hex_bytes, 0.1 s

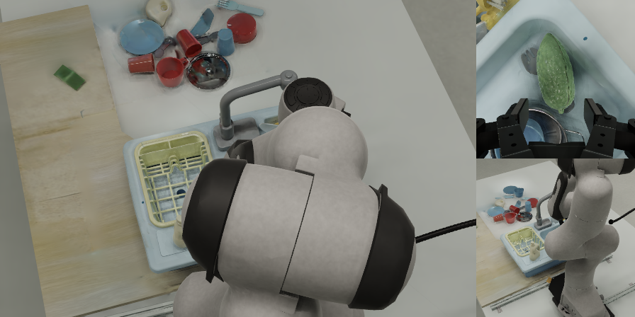R 123 1178 595, 7 99 13, 87 0 -49, 53. Camera 1294, 0 88 47, 100 0 0

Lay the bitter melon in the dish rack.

7FE80183D80080080060B
